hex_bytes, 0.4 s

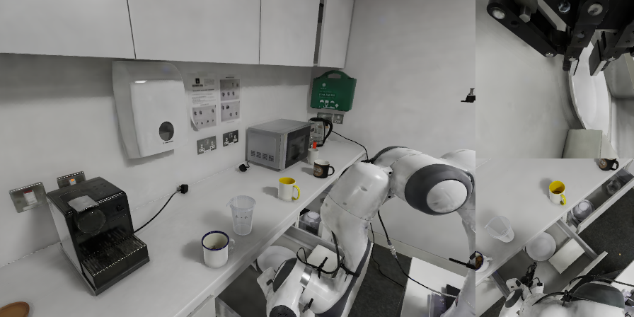R 165 749 667, 17 54 82, 8 -84 53, 20. Camera 601, 0 35 94, 100 0 0

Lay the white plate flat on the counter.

805806800800800800C40
